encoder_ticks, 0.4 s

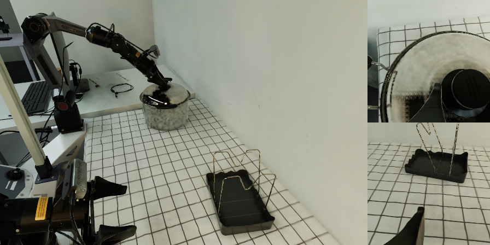R joints 5 -1 0 -4 25 2, 172 -294 147, 93 3 -36, 5 -100 4, 100. L joints -7 81 -56 -1 25 1, 391 240 200, 69 -10 -72, -15 -99 0, 66. Camera 200 -592 534, 28 79 -54, 94 -33 0
2109,2042,2052,1997,2332,2076,100,1965,2968,1410,2038,2329,2059,66

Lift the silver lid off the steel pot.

2109,2042,2052,1997,2332,2076,100,1967,2991,1388,2025,2338,2072,26
